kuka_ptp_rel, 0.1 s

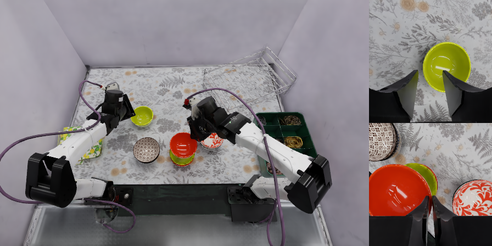R joints 43 73 60 -37 -11 8, 213 -56 170, 33 56 -76, 68 -70 -22, 5. L joints -14 78 49 -14 -14 -28, 359 241 126, 75 7 -66, 25 -95 19, 39. Camera -127 -29 888, 48 1 -88, -1 -100 -1

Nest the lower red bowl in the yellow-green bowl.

R: PTP_REL {A1 0.00, A2 0.05, A3 0.01, A4 -0.05, A5 0.00, A6 0.00}
R: GRIP(0.0)
L: PTP_REL {A1 -0.21, A2 0.07, A3 0.17, A4 -0.19, A5 -0.34, A6 -0.25}
L: GRIP(40.1)
